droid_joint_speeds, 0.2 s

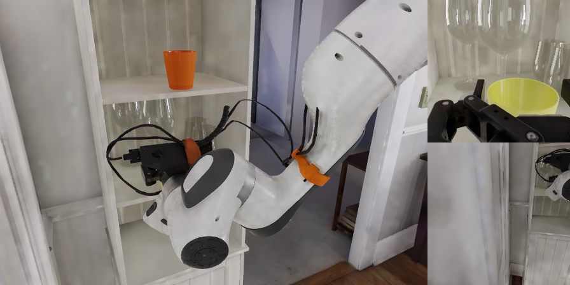R joints 23 3 15 -134 -112 105 -39, 599 190 339, 90 -43 3, -43 -90 1, 89. Camera 23 559 631, 70 -62 -35, -66 -75 0

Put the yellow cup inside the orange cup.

[0.01, -0.01, 0.00, -0.01, 0.00, 0.00, 0.00, 0.00]
